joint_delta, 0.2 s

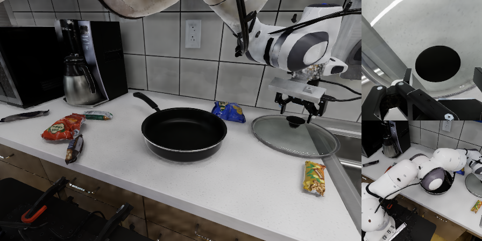R joints -32 61 -9 -59 14 136 -16, 682 -513 70, 26 -15 -95, 51 86 0, 83. Camera 15 -318 347, 83 30 -47, 34 -94 2

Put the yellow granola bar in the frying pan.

R493425495448495450473500
